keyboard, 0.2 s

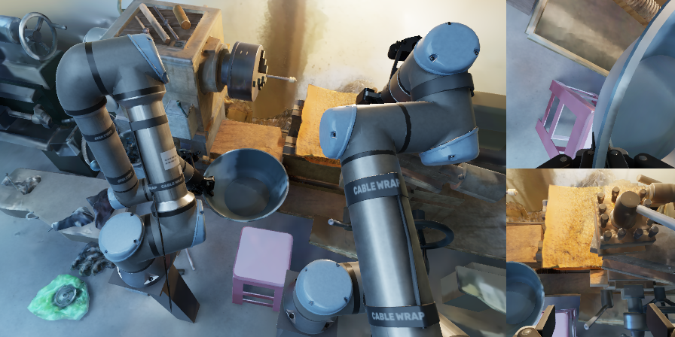R 312 539 526, 13 88 45, 97 -2 -24, 87. L -165 1090 622, 44 90 5, 88 -44 19, 4. Camera 960, 0 83 56, 100 0 0

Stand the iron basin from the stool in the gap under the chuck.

L> a2 r1 w7 k1 q6 l1 x4
